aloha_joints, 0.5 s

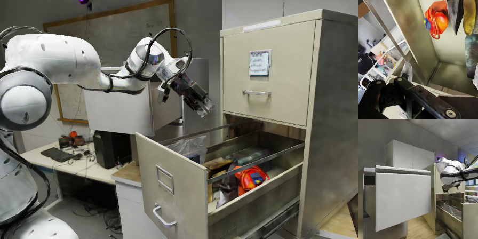R joints 1 -13 -6 -106 -45 104 39, 520 -220 476, 16 -68 -72, 64 62 -45, 80. Camera -176 -545 642, 81 53 -24, 53 -84 -5
[0.024, -0.232, -0.108, -1.844, -0.784, 1.807, 0.684, 1.00]

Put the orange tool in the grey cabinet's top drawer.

[-0.076, 0.115, -0.220, -1.471, -0.489, 1.638, 0.727, 1.00]
